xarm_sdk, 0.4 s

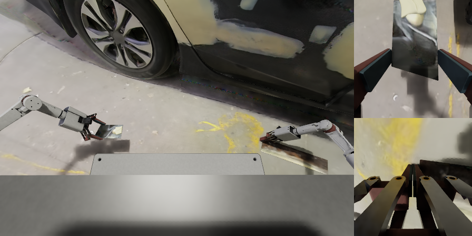R 480 -509 17, 14 41 -90, -29 -85 -44, 1. L 456 371 191, 1 -50 -87, -100 0 -1, 71. Base. Camera 115 1 958, 48 0 -88, 0 -100 0
right.set_servo_cartesian([480.2, -508.6, 17.4, -154.0, -0.2, -18.7])
right.set_gripper_position(10)
left.set_servo_cartesian([456.0, 370.9, 191.2, -179.4, -29.9, -90.1])
left.set_gripper_position(769)
base.move(0.0, 0.0, 0.0)

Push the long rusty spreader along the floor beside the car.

right.set_servo_cartesian([477.7, -526.1, 17.3, -154.5, -0.3, -19.3])
right.set_gripper_position(26)
left.set_servo_cartesian([456.0, 371.0, 191.2, -179.4, -29.9, -90.1])
left.set_gripper_position(326)
